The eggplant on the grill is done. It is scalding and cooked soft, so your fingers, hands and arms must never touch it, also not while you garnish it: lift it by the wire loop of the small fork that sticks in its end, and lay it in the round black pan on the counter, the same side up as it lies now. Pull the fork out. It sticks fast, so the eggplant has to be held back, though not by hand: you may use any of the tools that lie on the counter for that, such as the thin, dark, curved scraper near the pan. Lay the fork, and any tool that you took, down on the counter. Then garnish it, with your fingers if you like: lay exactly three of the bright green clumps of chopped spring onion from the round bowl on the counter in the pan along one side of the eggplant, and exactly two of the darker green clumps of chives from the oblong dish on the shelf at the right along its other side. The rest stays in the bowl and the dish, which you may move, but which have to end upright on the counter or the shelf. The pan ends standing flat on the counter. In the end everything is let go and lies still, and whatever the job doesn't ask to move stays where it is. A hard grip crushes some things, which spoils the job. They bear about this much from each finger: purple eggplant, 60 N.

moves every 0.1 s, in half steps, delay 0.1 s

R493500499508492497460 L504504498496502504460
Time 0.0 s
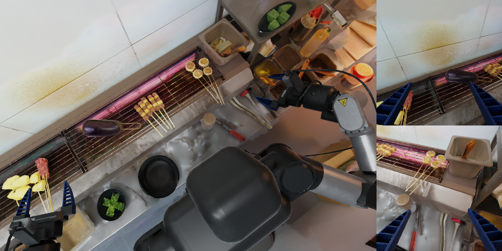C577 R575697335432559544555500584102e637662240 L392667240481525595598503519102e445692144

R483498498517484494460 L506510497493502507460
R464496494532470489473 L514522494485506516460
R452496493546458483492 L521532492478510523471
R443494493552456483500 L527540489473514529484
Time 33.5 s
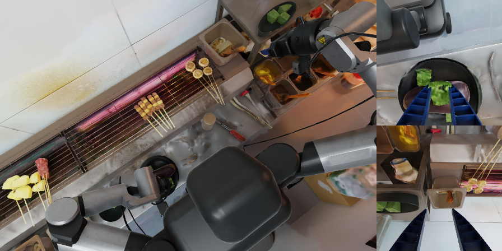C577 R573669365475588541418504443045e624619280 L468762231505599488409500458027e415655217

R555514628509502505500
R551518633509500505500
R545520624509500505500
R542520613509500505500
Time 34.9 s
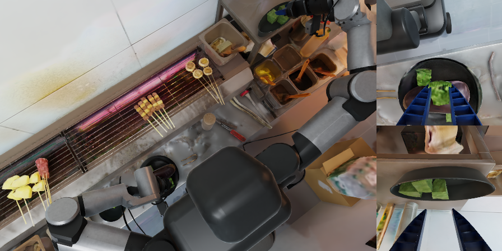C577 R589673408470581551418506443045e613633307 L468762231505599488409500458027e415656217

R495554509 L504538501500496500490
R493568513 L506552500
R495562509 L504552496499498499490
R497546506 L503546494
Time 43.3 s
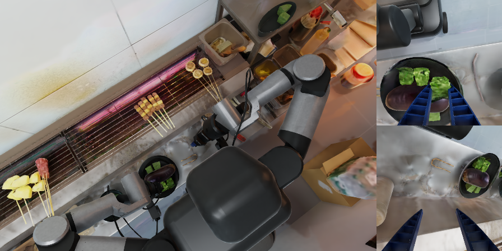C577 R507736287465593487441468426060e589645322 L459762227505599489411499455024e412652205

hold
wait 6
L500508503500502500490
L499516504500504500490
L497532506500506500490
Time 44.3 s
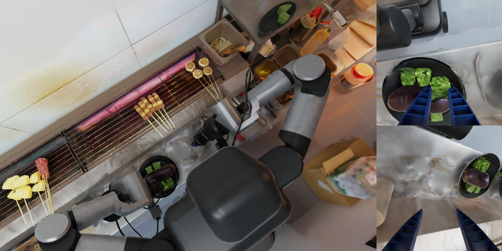C577 R507736287465593487441467426060e589645322 L459763227505599489410500456024e412653207

L496546504499506499490
L497546500499506499490
L496542499
L500532497
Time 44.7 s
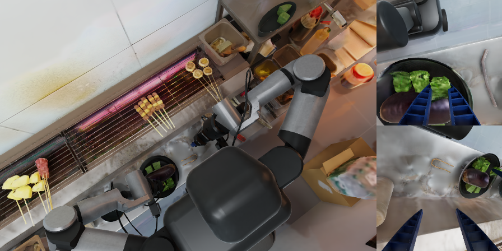C577 R507736287465593487441467426060e589645322 L459771229505599489408500460024e412658210

L500526497
L500516497500500500514
L500510497500500500511
L499506499500500500507
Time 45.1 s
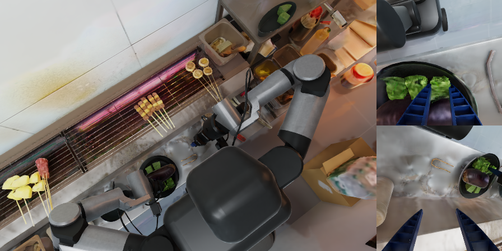C577 R507736287465593487441467426060e589645322 L459776229505599489408500461031e413662211

L499504499
L499482499
L500462497
L493428502
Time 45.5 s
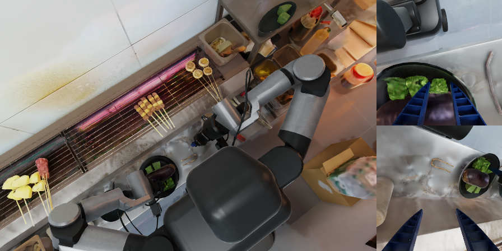C577 R507736287465593487441467426060e589645322 L459774228505599489408500461035e413660210

L487402505
L443412499507490504525
L405432491512480505525
L393440466512474508513
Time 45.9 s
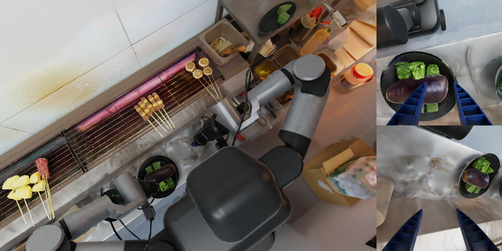C577 R507736287465593487441467426060e589645322 L451757227504600491410500457052e412647197

L396442453514474508500
L429458459510480504500
L458470472506484503500
L481486488503492503500
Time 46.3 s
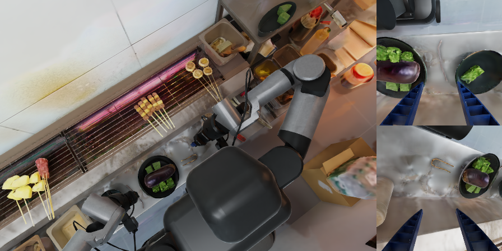C577 R507736287465593487441467426060e589645322 L434747219501600499417500445059e418639169

L494496497
hold
hold
hold
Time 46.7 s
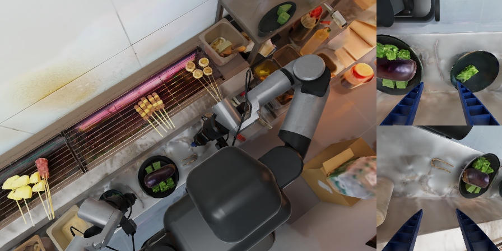C577 R507736287465593487441467426060e589645322 L432746218499600500418500443059e420639165

hold
hold
hold
hold
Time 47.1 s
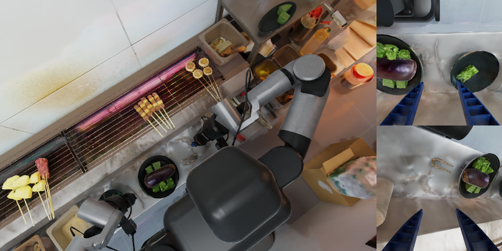C577 R507736287465593487441467426060e589645322 L432746218500600500418500443059e420639165

hold
hold
hold
hold
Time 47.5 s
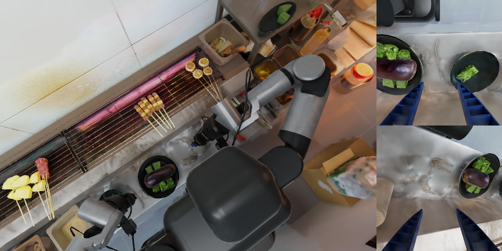C577 R507736287465593487441467426060e589645322 L432746218500600500418500443059e420639165

hold
hold
hold
hold
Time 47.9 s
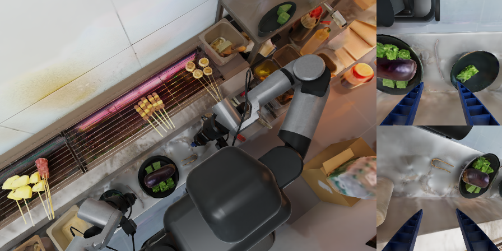C577 R507736287465593487441467426060e589645322 L432746218500600500418500443059e420639165

done
